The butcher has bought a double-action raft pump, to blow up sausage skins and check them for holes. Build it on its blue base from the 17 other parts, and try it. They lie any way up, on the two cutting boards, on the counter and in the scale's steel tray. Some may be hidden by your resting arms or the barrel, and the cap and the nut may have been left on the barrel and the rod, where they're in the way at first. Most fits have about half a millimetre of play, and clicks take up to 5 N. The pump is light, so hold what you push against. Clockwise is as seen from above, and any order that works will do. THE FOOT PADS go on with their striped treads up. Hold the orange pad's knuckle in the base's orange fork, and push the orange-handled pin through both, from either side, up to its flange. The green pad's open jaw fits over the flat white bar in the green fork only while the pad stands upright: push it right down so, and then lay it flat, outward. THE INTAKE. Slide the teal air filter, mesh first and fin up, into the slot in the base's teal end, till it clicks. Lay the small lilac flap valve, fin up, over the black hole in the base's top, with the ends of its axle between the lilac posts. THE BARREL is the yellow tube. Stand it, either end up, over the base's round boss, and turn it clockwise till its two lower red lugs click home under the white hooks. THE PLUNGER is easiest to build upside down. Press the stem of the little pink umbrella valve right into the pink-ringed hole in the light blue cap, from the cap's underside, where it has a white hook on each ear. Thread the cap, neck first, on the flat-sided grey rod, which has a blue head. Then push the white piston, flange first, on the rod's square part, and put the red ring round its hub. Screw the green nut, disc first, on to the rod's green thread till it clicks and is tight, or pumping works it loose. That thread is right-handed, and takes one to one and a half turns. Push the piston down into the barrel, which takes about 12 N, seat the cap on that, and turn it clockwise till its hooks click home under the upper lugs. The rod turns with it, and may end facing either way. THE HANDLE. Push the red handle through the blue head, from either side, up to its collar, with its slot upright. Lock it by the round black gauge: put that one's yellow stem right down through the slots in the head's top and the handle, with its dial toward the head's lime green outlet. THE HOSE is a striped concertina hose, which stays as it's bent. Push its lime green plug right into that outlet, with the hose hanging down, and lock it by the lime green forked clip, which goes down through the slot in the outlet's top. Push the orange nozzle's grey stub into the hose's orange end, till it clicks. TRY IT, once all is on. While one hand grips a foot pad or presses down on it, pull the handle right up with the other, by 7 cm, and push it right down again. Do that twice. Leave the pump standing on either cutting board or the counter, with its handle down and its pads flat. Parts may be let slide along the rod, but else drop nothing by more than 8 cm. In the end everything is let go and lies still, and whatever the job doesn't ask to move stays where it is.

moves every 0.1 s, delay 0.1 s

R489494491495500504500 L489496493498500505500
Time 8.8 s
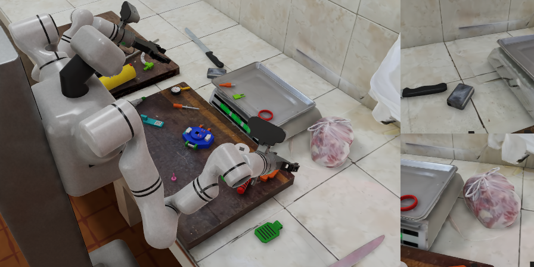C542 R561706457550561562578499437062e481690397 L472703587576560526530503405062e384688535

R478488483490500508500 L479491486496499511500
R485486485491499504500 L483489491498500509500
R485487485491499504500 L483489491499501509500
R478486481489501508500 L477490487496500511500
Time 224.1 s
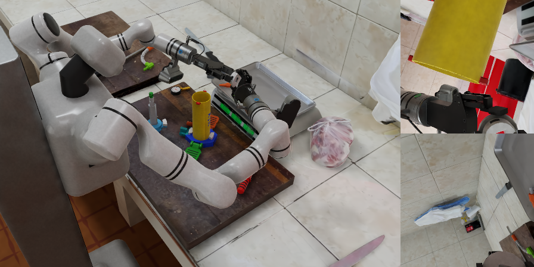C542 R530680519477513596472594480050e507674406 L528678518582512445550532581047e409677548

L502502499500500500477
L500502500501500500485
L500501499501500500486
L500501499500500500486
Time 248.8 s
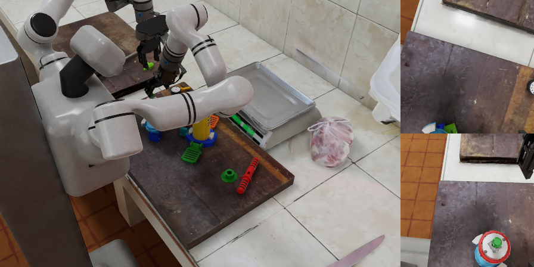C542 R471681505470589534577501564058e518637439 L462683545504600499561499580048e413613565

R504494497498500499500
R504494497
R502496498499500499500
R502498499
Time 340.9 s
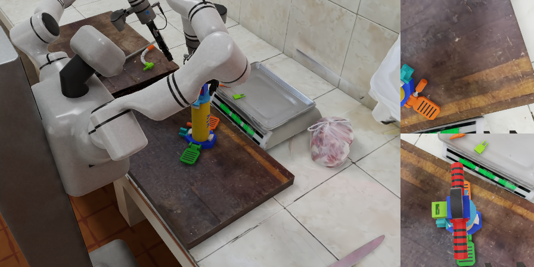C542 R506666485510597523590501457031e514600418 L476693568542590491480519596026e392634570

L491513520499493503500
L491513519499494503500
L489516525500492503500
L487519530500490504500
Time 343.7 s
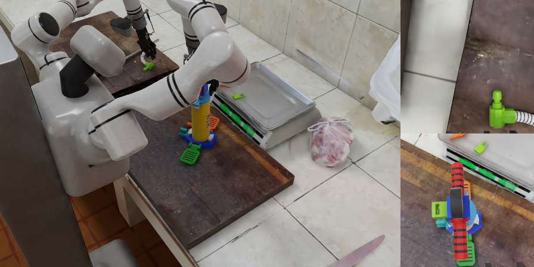C542 R506666485510597523590501457031e514600418 L453725620520598510427508568026e406640569

L501501500
hold
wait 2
L492505490497501503500
L484509482494501506500
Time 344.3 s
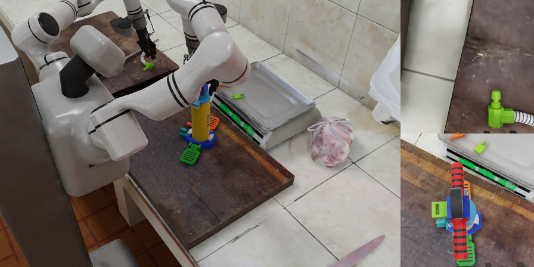C542 R506666485510597523590501457031e514600418 L452725620519598509426508567026e407640568

L487507486495501504500
L490507489496500503500
L490509488496500504500
L489510487496500504500
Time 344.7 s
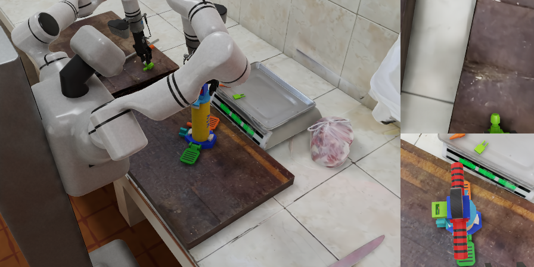C542 R506666485510597523590501457031e514600418 L447728614513599503426507567026e408641568

L495509493e500505499
L498510497
L500510498
L501509499
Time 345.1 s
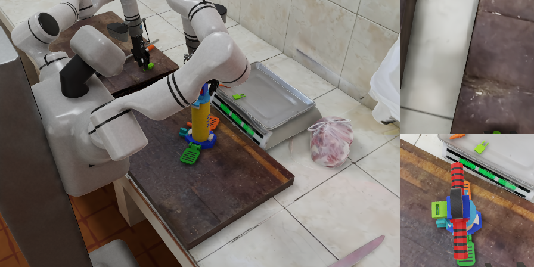C542 R506666485510597523590501457031e514600418 L445732612510600500426507567026e409642568

L500506500
L501505499
L501506500
L501508500
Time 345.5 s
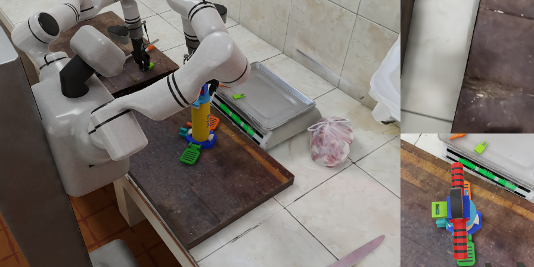C542 R506666485510597523590501457031e514600418 L445734612510599500426507567026e410644567

L501505500
L501502499500500500474
L500500500500500500474
L500500500500500500486
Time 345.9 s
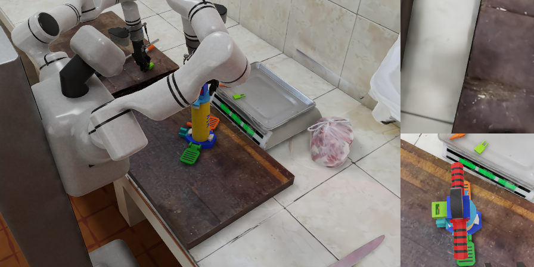C542 R506666485510597523590501457031e514600418 L446736612510599500426507567013e411644567

L499500500500500500490
L500500500500500500490
L500500500500500500490
hold
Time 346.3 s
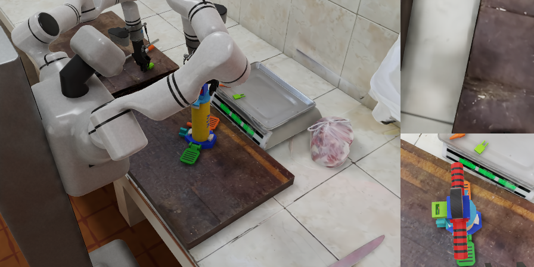C542 R506666485510597523590501457031e515600418 L446736612510599500426507567011e410644567

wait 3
R494500504505497503495 L500486497499500499490
R487500509510493506495 L501471494497500498490
R490501506508495506500 L500472496
R492501505507496505500 L502475489495499496490
R490501507509495506500 L504475477491499493490
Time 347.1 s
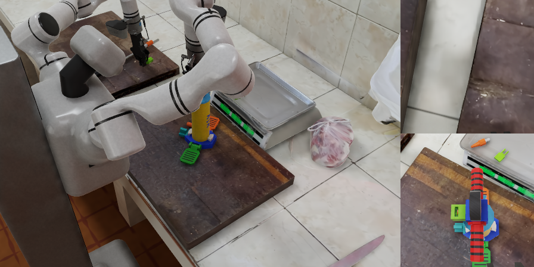C542 R502666488502594534593511464027e516603412 L446727609512599496426512566011e407641568

R489501506509495506500 L501475476490499493490
R490502506509495506500 L500477475489500493490
R488501508510494506500 L502477473488499492490
R490502506508495506500 L502480476489498493490
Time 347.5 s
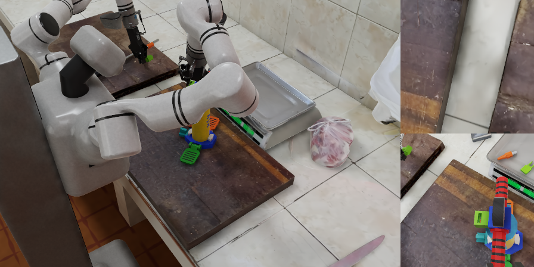C542 R497666492491588547594523475027e518608404 L447717598522596481428529563011e401638569

R489502506509495505500 L500480476490499493490
R487502508511495506500 L502478473488499492490
R489502506509496506500 L500481476490499493490
R489502506509496506500 L502481476490499493490
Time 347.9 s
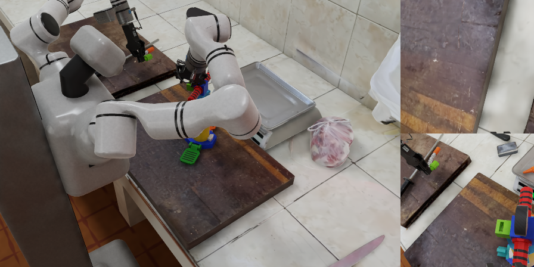C542 R493666495481580558594532486027e519615398 L448709588532589467431546556011e397638570

R487501508511494505500 L502479473488500492490e490504499
R488502507510495505500e502530491 L502481475489500493490
R488502507510496505500e501532492 L501481475489499494490
R486502508511495505500 L502479472488500493490
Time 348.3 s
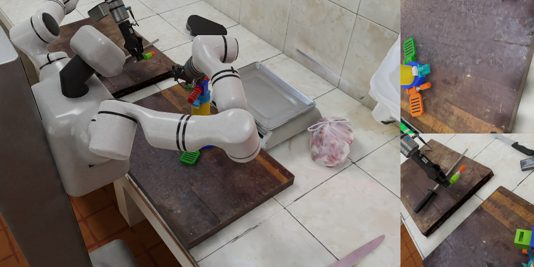C542 R488666499472569567592539499027e519625393 L449701577541579454436561547011e392640570

R488501507510496505500 L502481475489500493490
R488500508511497505500 L502482474489500493490
R487500509512496505500 L502480471488500492490
R488501507510496505500 L501482474489500493490
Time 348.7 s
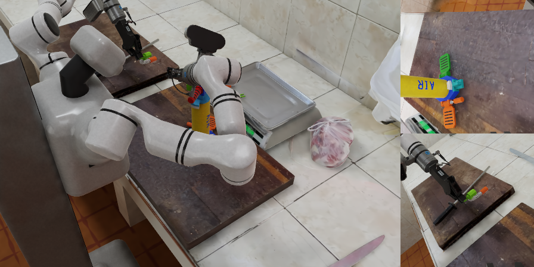C542 R483666502464556575590543511027e518638390 L450693567549566443442574535011e388643569

R488500508511497505500 L501482474489500494490
R486499509512496505500 L503479471488500493490
R487500507511497505500 L502481474489500493490
R488499508511498505500 L501482474489500493490e484509493
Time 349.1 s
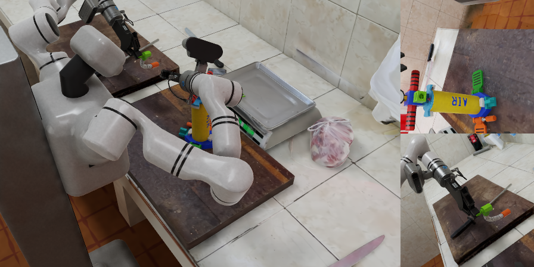C542 R478666505457541580587544524027e515652389 L451684556554551433449583522011e382648567

R487500508512497505500 L502479471488500492490e483510492
R487499507511497505500 L501481475489500494490
R489499508511498505500 L502481475489500493490
R488498509513498505500 L503478473488500492490
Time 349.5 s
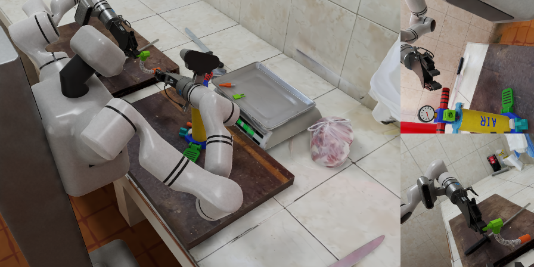C542 R474666508452526584584542535027e508665389 L452676546558534426457590508011e376653563

R489499508511499506500 L502481475489501493490
R489498508511499506500 L502481475489501493490
R488498509513498505500 L503478472487500492490
R489499508511499505500 L502480474488500493490
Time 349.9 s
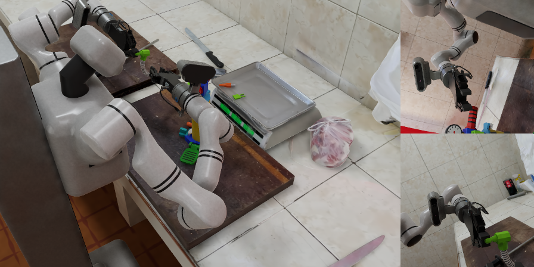C542 R470665511450511586581539543027e500676391 L453669537560519422464593496011e373659560

R490499507510499505500 L502483478490500494490e490514486
R490498507510499504500 L502484481491500494490
R492498506508499505500 L501487483492500495490
R493498505507500504500 L501489486494500496490
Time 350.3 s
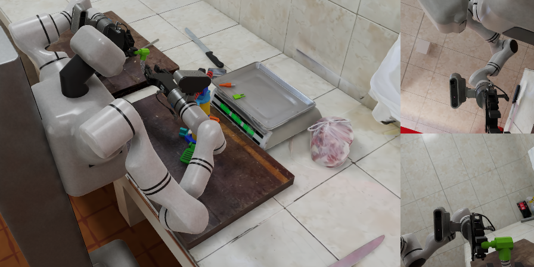C542 R465665515448494585579535551027e489686396 L454661526561501421473594480011e370665554

R496499503504500502500 L501492491496500497490
R497500501 L500493493496500498490
L500494493496500498490
L500494493497500498490
